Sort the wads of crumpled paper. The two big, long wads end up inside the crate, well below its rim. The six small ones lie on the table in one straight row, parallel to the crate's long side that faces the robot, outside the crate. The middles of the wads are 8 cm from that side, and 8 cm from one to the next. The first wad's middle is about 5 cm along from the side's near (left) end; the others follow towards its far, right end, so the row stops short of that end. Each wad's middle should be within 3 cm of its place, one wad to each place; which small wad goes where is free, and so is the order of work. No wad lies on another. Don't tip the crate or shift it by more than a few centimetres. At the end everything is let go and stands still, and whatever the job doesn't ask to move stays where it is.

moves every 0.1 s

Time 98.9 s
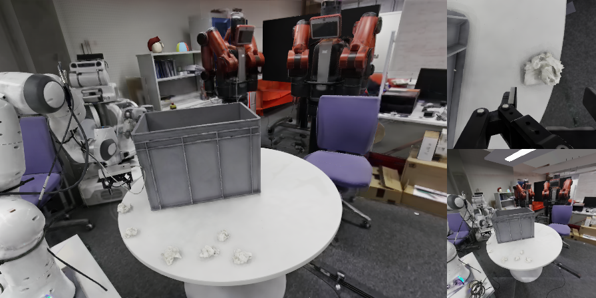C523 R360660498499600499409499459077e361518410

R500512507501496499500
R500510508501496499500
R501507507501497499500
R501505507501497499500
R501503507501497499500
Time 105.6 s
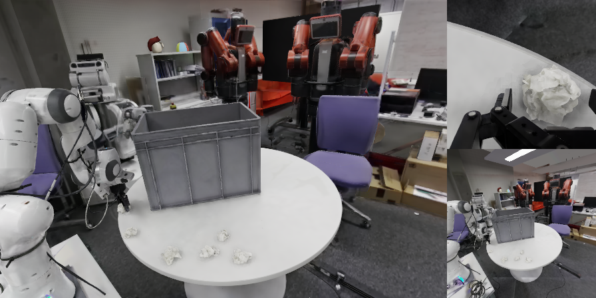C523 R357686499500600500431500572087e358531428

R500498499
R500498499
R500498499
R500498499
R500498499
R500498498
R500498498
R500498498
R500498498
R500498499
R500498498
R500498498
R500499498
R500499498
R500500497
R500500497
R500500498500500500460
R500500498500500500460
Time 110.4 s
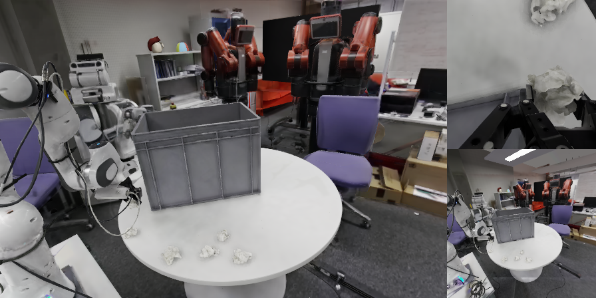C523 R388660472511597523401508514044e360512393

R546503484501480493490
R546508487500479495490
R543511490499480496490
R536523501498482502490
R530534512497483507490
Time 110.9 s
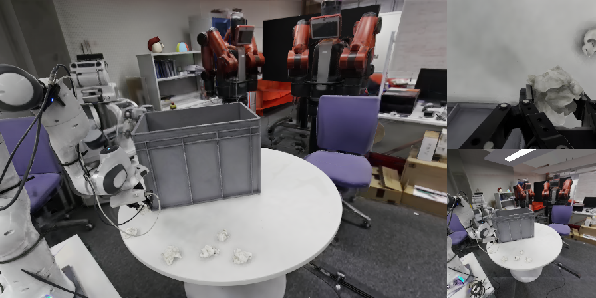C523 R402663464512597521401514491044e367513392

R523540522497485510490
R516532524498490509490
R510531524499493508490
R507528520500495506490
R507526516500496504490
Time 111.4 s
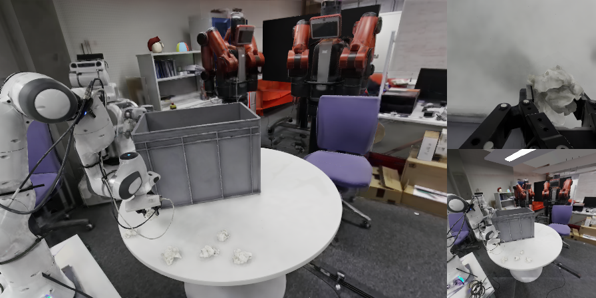C523 R405673467502598519402505481044e383520397

R508523513500496503490
R508520513500496502490
R508517514500497501490
R508515513
R507513513501497501490
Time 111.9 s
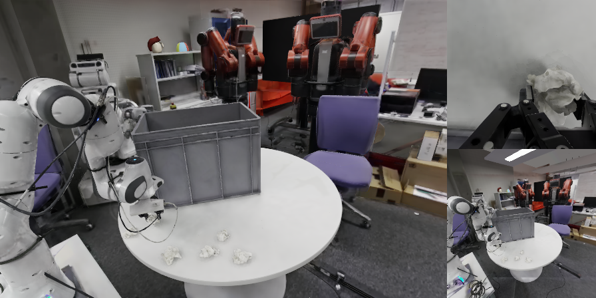C523 R406680468498599517402502479044e388524401

R507513512
R508513512
R508511511
R507508512
R506505512
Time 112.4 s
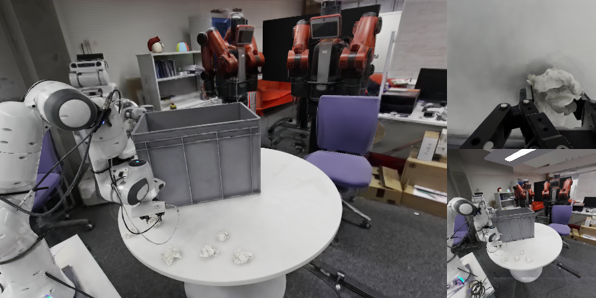C523 R406683468497599516402501478044e391527403

R506503512
R507502511
R507502511
R506502510
R504502507
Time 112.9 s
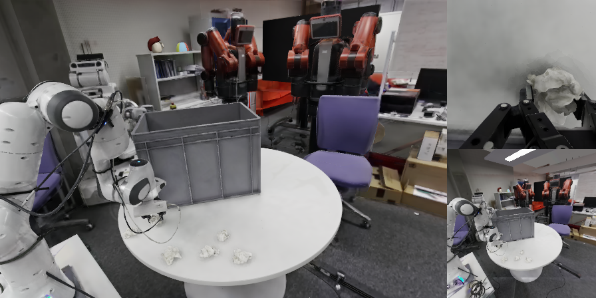C523 R408684470497598517403502477044e392527404

R502502504
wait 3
R500498499
R500498499
R500498498
R500498499
R500498498
R500498498
R499498498
R499498498
R500498498
R499498498
R499498498
R499499498
R499499498
hold
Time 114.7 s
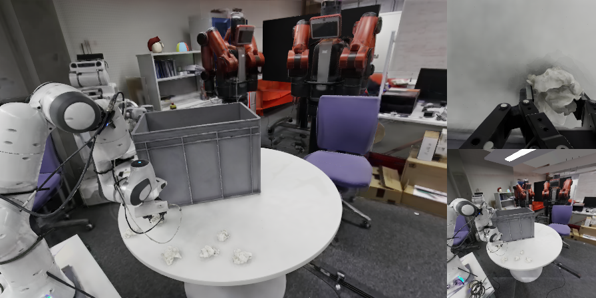C523 R408684471497598518403502477044e393528404

hold
hold
hold
hold
hold
R500500501500500501517
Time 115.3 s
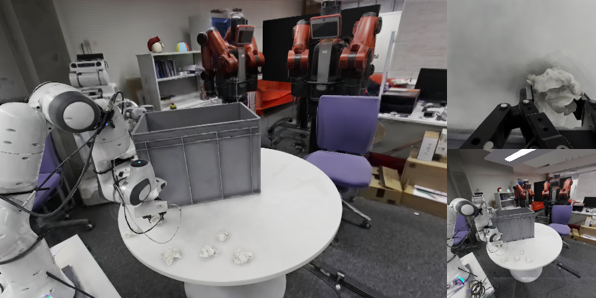C523 R408684471497598518403502477044e392528403

R500500501499500500517
R501488498499500500517
R501476496499500500511
R503455491497501498500
R505439486495502495500
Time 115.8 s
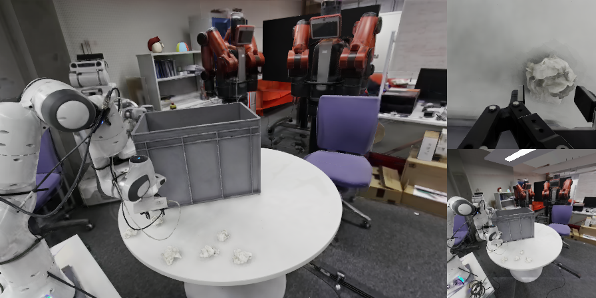C523 R408677472497598520402501478061e390524399

R503439483493509494500
R500446480492516495500
R494461481492521497500
R491473484493524500500
R491482487494526502500
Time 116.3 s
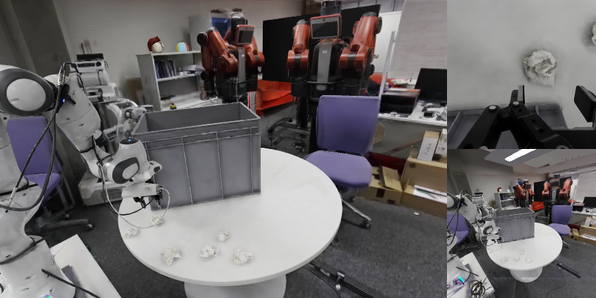C523 R407661468502599513400502498061e372513391

R491487490495527503500
R492491493496528503500
R490492495496528504500
R488493497496528504500
R487493498496528504500
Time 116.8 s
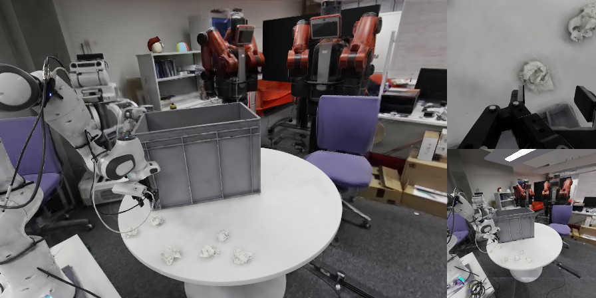C523 R404659464501600508405498532061e364512390

R486493499496528504500
R485494499495528504500
R484495498495528503500
R483495498495527503500
R482496497496527503500
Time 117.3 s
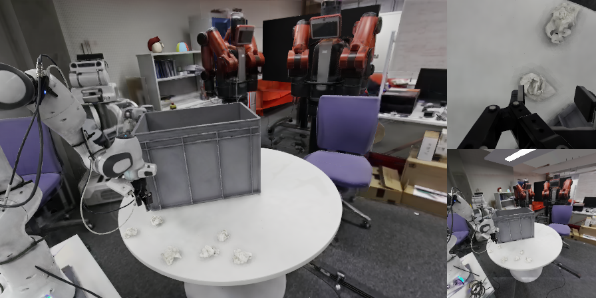C523 R401659462498600504420496559061e361511390

R482497496495528503500
R481498495495528502500
R480499495495528502500
R479500495495528502500
R478500494494528502500
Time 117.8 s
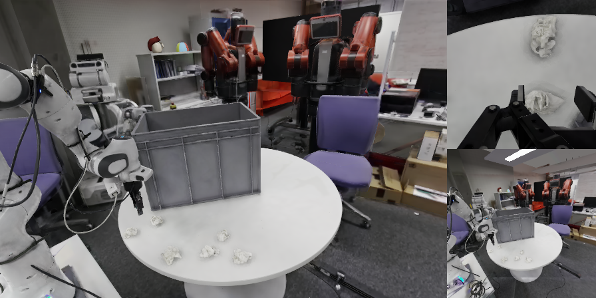C523 R395660459496600500445497583061e358511390

R479501494494526501500
R480501494495524501500
R482500496496520501500
R484500497496516501500
R486499498496514500500
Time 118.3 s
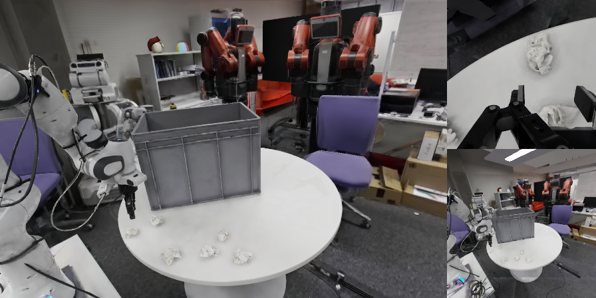C523 R389661456494600497470501595061e356510390

R487499499497512500500
R487499499497512500500
R487500499497511500500
R488499500497509500500
R490498502498506500500
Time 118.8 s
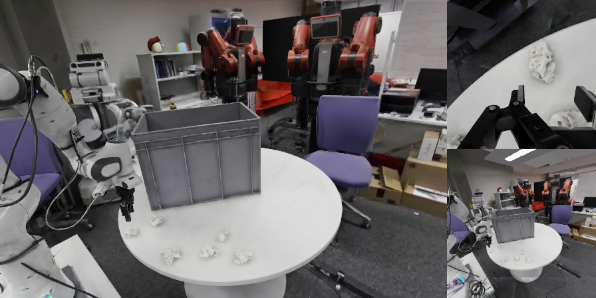C523 R386663454493600495483504598061e355510390

R493497504499504500500
R494496504
R495496505
R495496505
R496496504
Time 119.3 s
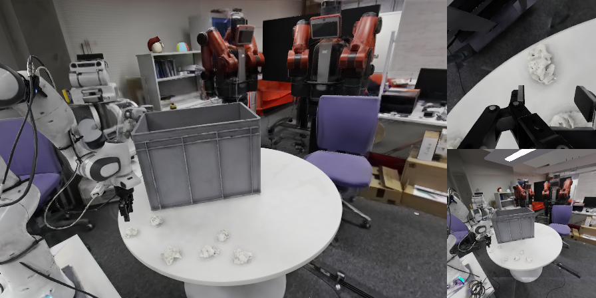C523 R385663454493600494485504599061e355510390

R497497503
R499498503
R501499502
R501499502
R501500502
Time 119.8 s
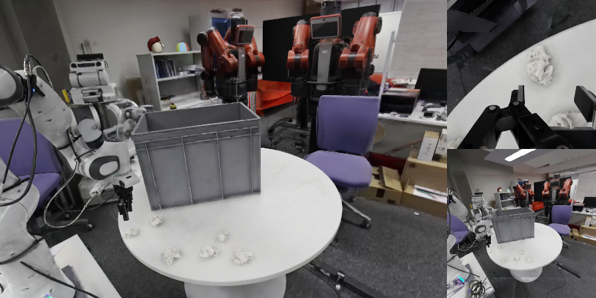C523 R384662455493600494486505599061e353510389

hold
hold
hold
hold
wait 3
R499505499501496500513
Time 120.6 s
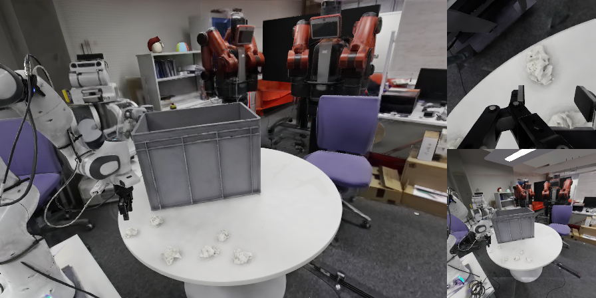C523 R384662455493600494486505599062e354510390

R498509498502492499513
R497516497504485497510
R496522496506481495500
R494534494507480495500
R493539493507482496500
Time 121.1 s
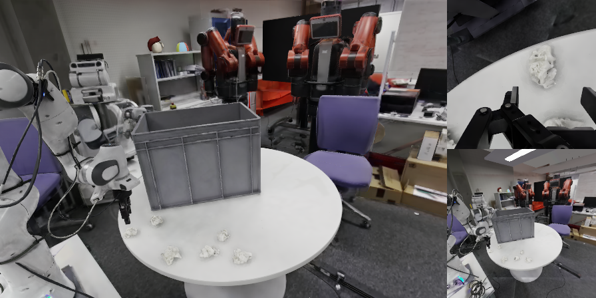C523 R384666454498600495470504595073e359511391

R491536496506487498500e553516518
R488535499505492501500e548518522
R487531502504496503500
R489525506504499503500
R492520510504500502500
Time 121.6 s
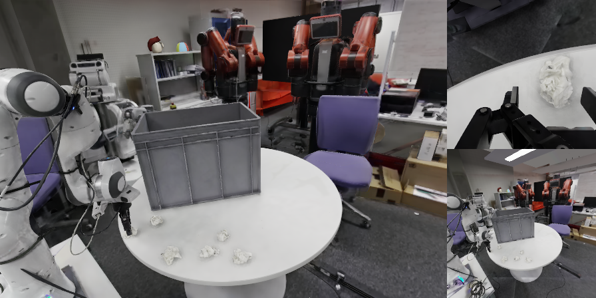C523 R384678450501600497459503591073e375516397

R493516510504500502500
R493513509503500502500
R493511509503500502500
R493510508504500501500
R492509508504500501500
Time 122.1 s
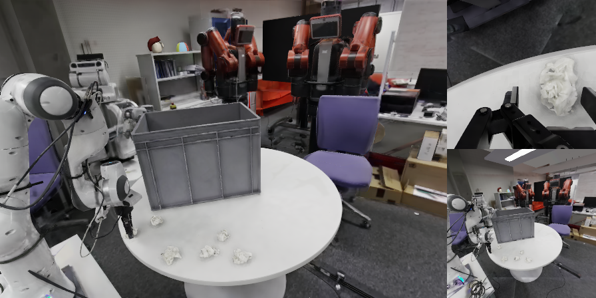C523 R384684451501600497459503591073e379520403

R491508507504500502500
R491505508503500502500
R491502508504500502500
R492500507504500502500
R492499506504500502500
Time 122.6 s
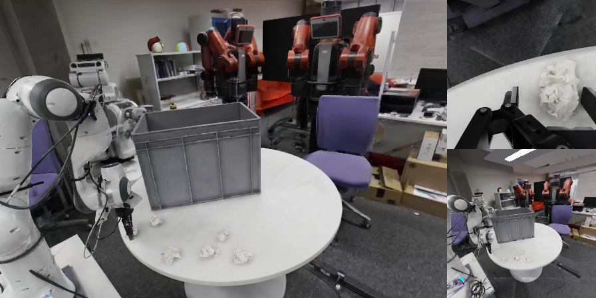C523 R384686451501600497459503591073e380522405

R492499506504500502500
R491499506504500502500
R492499504503500502500
R494499502
R496499500
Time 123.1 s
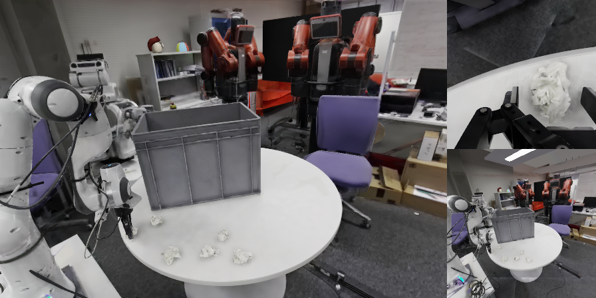C523 R382685453500600500459500591073e380522406

R498499499
R498499498
R499499498
R499499498
hold
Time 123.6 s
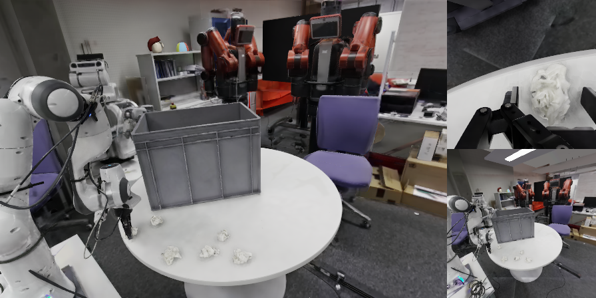C523 R382686453499600500459500591073e380522406

hold
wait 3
R501499500
R502499500500500499460
R501499500500500499460
R501499500500500499460
